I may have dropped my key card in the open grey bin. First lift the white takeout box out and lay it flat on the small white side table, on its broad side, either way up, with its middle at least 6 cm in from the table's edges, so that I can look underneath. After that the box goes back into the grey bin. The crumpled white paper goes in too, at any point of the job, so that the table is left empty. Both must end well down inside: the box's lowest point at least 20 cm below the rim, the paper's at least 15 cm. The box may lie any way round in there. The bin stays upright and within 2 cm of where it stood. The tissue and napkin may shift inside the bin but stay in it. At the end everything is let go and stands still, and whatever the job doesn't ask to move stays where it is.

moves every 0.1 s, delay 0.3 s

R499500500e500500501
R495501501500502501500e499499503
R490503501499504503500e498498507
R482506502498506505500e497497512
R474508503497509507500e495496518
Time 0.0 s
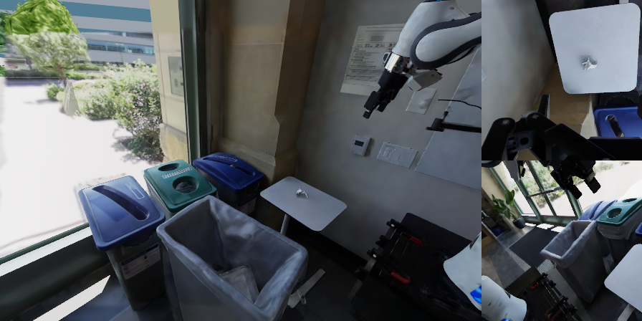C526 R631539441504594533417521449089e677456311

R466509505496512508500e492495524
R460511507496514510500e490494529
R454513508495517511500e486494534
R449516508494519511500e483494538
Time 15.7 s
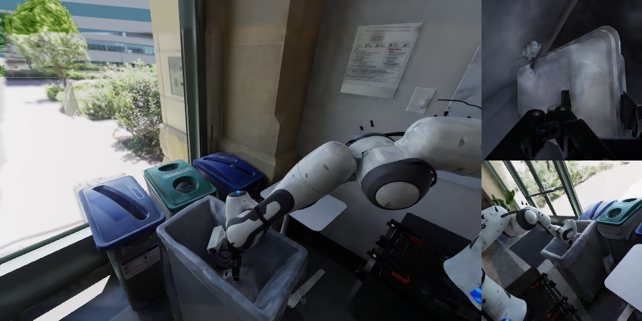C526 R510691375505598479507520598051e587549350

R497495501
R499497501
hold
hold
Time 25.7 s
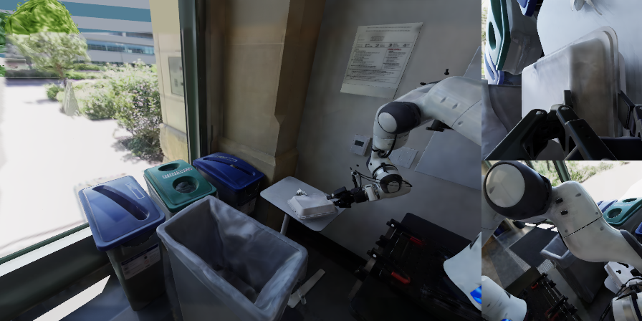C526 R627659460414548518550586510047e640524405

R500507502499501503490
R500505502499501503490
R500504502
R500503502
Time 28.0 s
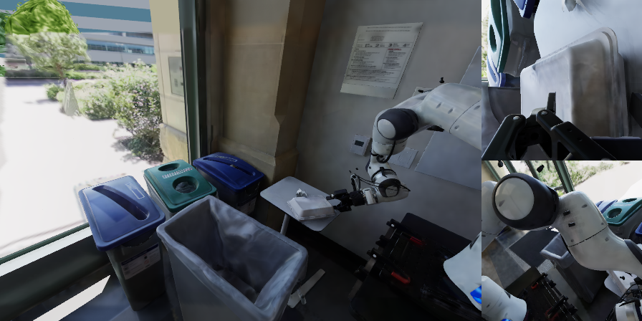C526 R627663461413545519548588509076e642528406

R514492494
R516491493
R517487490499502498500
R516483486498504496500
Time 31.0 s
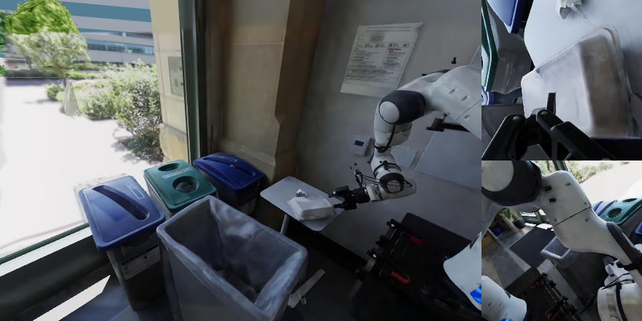C526 R627658458422555529557582499076e636516402

R493519506
R492520505
R491520504
R493519503
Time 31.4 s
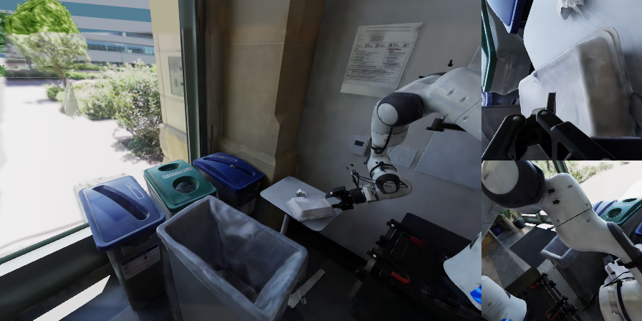C526 R625659460422555529557582500076e635517402

R495518502
R498515503
R499513503
R500512503
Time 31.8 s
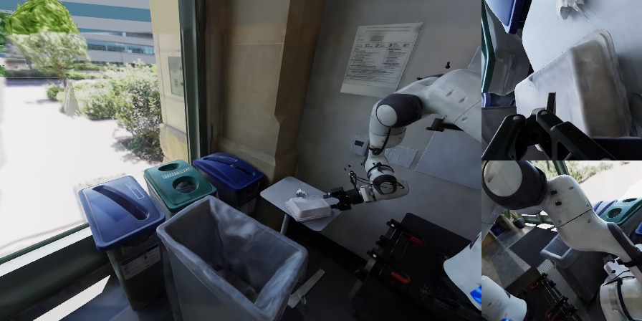C526 R623661460422555529558582500076e634518402

R500512503
R500511503
R499509502
R499505501
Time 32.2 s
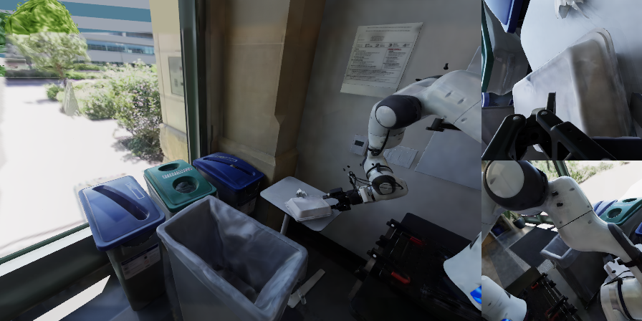C526 R623662460422556529558581501076e634520403

hold
hold
R501497500
R501497500
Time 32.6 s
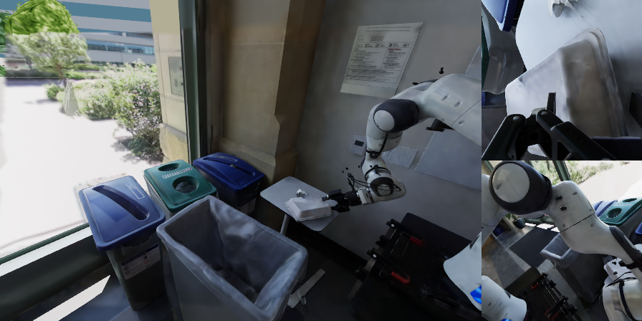C526 R623665461422556528559581501076e634522403

R501497500
R501497500
R501497500
R501497500
R501497500
R501497500
R501497500
R500498499
R500498499
R500499498
R500499498
R500499498
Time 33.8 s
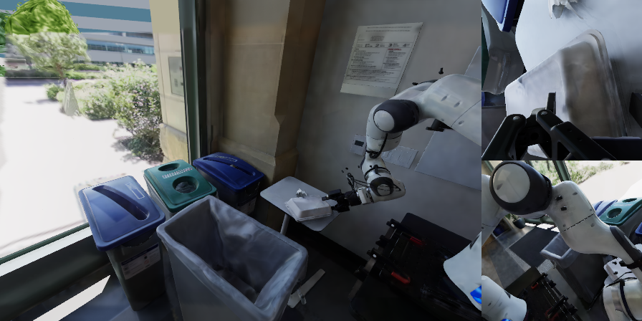C526 R623665461422556528559581502076e634522403

hold
R500499499500500500460
R499500500500500500460
R499500500500499500460
R499501500500499500460
R500503499500499500460
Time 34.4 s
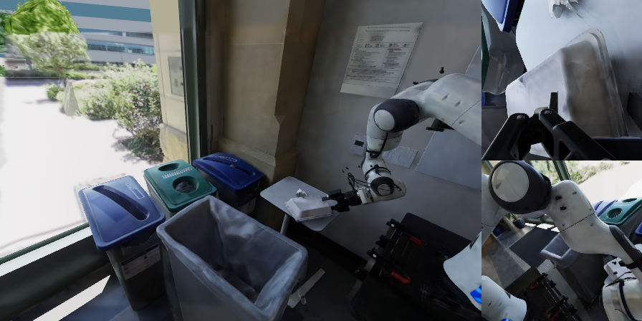C526 R623664461422556529559581501062e634521403

R501506497500499500460
R501506497500499500460
R501506497
R501506497
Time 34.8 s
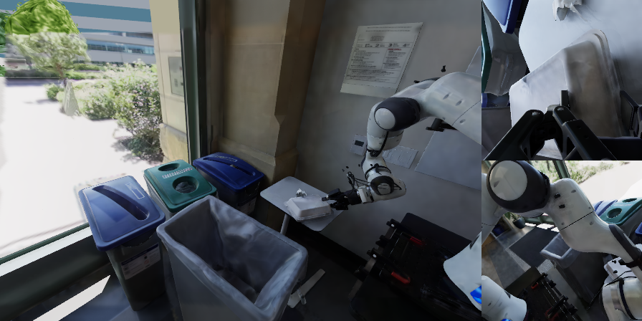C526 R622663462422555529558581502053e634521403

R501506497
R501506497
R501505498
R501505498
R501505499
R501505499
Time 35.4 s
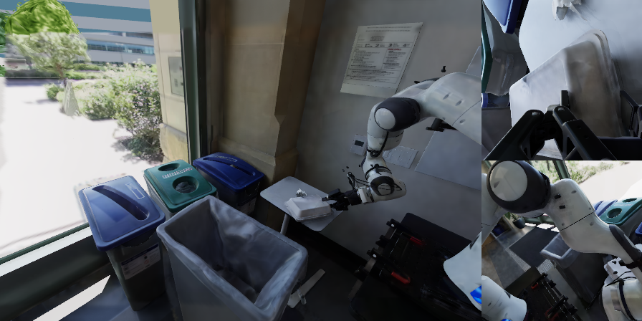C526 R623663461422555529558582501053e634521403

R501505499
R501505499
R501505499
R501505499
R500502499
R500499499
R500496499
R500494499
R500491499
R500488499
R500486499
R500483499
R500480499
R500478499
R500477499
R500476499
R500476499
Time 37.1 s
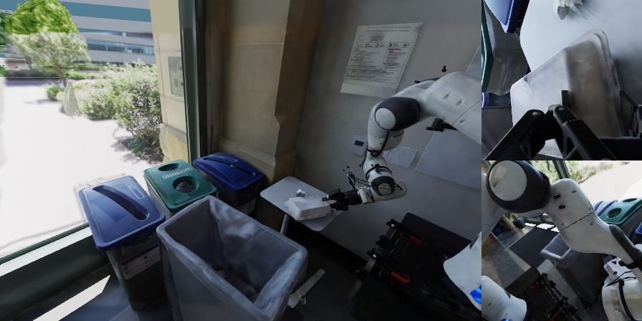C526 R623662461421555529558582501051e634520403

R499476499
R499469499
R499462500
R494446497500498499490
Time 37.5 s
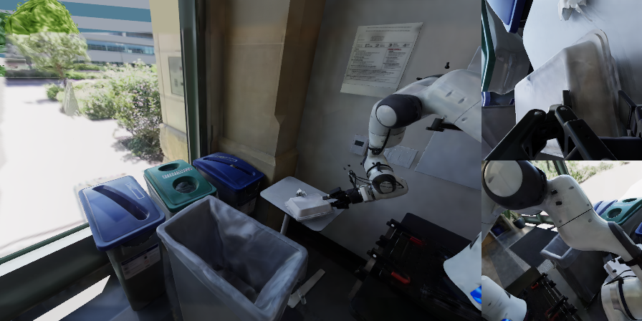C526 R623660461422555529558582502049e634517402

R489433494500497498490
R475424484500494496460
R462421475501491494460
R465436477501493496460
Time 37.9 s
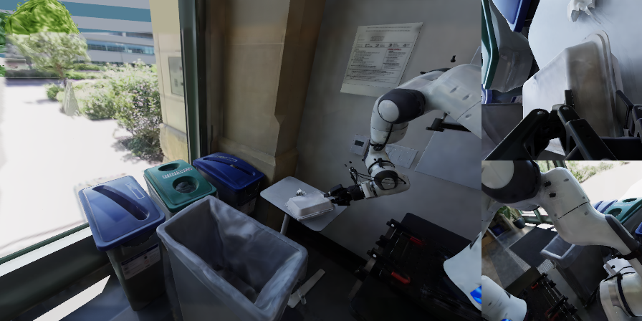C526 R623653461422556527559581504043e633510399

R460437473501492496460
R460437469501490495460
R457433466502488494490
R467443474501492496490
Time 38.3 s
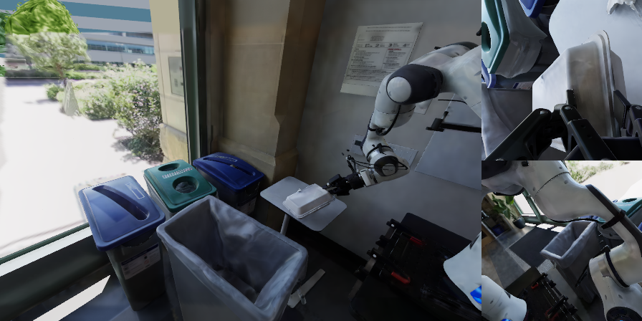C526 R615639457423560521563577511042e629497392

R464439473501492497490
R463437470501491496490
R459432466502488495490
R467442473501492497490
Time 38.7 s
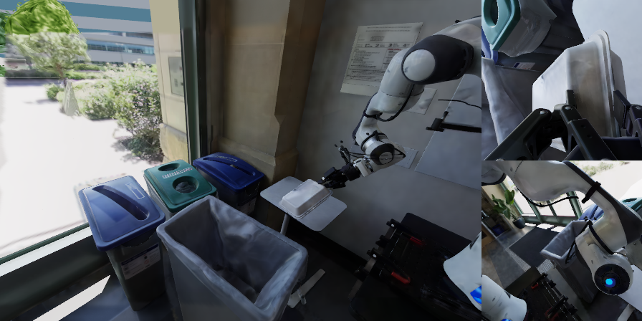C526 R603625449425565512566572522042e626483379

R462441470502491497490
R461441467502490497490
R454441461502487495490
R447439457502485494490
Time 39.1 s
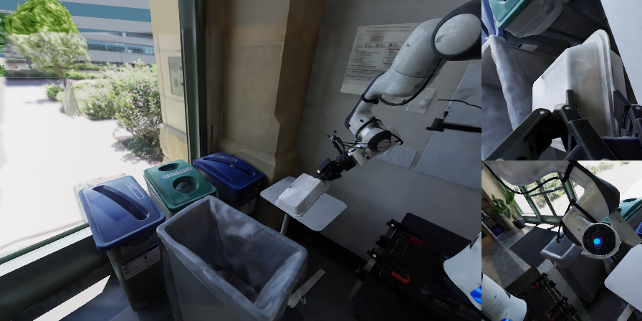C526 R592612442429570505568566532042e628472367

R460451466501489496490
R465459469501491497490
R471468471501491497490
R469471470501490496490
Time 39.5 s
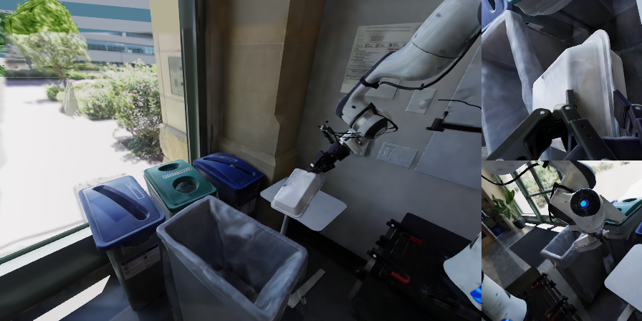C526 R581601434434575498567560544042e632465358

R474475475500493497490
R469476474501492496490
R466477473501491496490
R461477472501489495490
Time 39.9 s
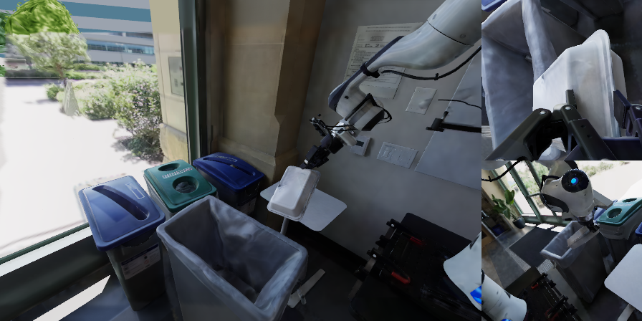C526 R571595426439579492564555553042e636461351

R467479478501492496490
R466481479501491496490
R465484478502490495490
R461485475502488494490
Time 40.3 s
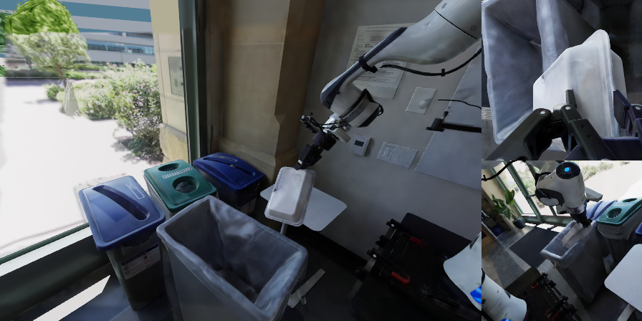C526 R563592419446583487561550562041e636460348

R468487480501492496490
R466489480501491495490
R465492480501490494490
R460492477502488493490
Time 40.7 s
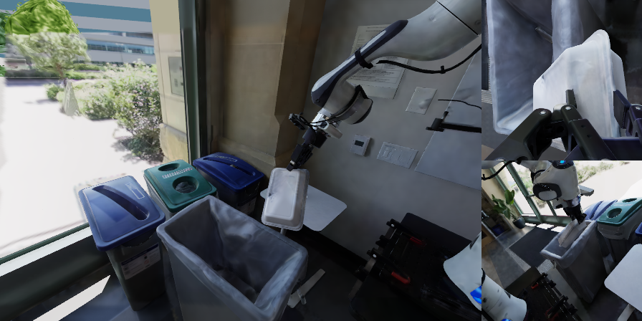C526 R552589411453586482554544572041e634461345

R467493481500491494490
R466494479500491494490
R465494478500490493490
R461493476500488492490
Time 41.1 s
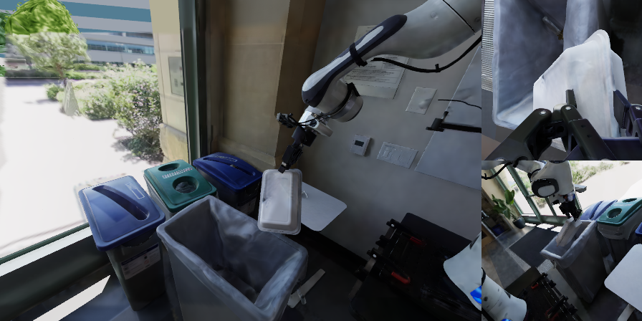C526 R543588405460590481547538579041e630462343

R468492481500491494490
R466493480500491493490
R465493479500490492490
R461492475501488491490
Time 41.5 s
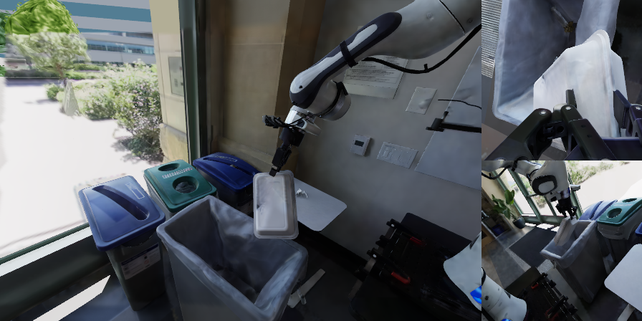C526 R535588399467592479541534585041e626464342

R468492481500491493490
R466494480501490493490
R465495479501489492490
R461495476501488491490
